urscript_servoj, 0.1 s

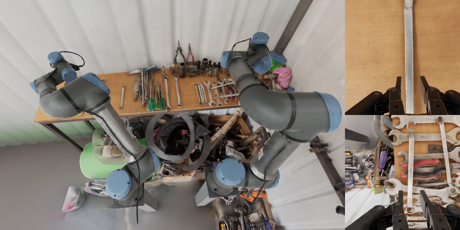R joints -99 -102 -99 -70 90 -98, 527 -467 187, 0 0 -100, 100 -3 0, 27. L joints -53 -134 -70 -67 90 37, 680 596 58, 0 -1 -100, -2 -100 1, 30. Camera -177 7 1050, 51 -3 -86, -10 -99 -2
servoj([-1.7197, -1.7762, -1.7238, -1.2200, 1.5703, -1.7090]) # right
rq_move(176) # right
servoj([-0.9234, -2.3344, -1.2150, -1.1653, 1.5692, 0.6491]) # left
rq_move(168) # left

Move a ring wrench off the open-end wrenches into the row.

servoj([-0.9232, -2.3408, -1.2232, -1.1493, 1.5691, 0.6495]) # left
rq_move(167) # left
